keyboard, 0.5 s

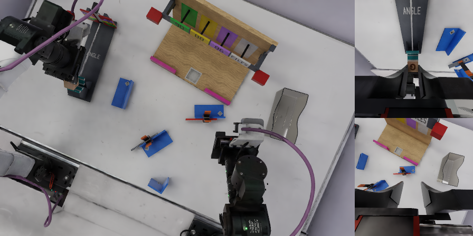R 138 686 -21, 3 62 79, 100 0 -3, 53. L -308 747 142, 1 100 0, 95 -1 -32, 29. Camera 865, 0 100 3, 100 0 0

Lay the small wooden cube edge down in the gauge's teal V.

L> a1 f25 w1 x29
